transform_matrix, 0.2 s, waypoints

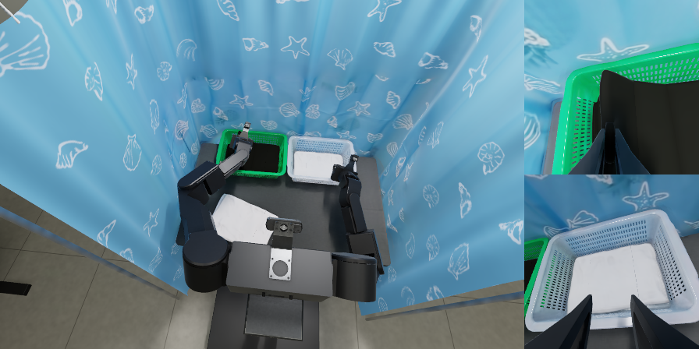R 538 -260 212, 84 12 -53, -4 -96 -28, 36. L 674 215 174, 71 21 -67, -2 -95 -32, 9. Camera -161 42 1257, 51 3 -86, 9 -100 2
right matrix: 0.544 -0.037 0.838 0.538 -0.257 -0.958 0.125 -0.260 0.799 -0.284 -0.531 0.212; gripper: 0.036
left matrix: 0.702 -0.021 0.712 0.674 -0.243 -0.946 0.212 0.215 0.670 -0.322 -0.669 0.174; gripper: 0.009

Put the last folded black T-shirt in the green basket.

right matrix: 0.545 -0.038 0.838 0.538 -0.257 -0.958 0.124 -0.261 0.798 -0.283 -0.532 0.211
left matrix: 0.734 -0.012 0.679 0.667 -0.291 -0.909 0.299 0.248 0.614 -0.417 -0.670 0.125; gripper: 0.000
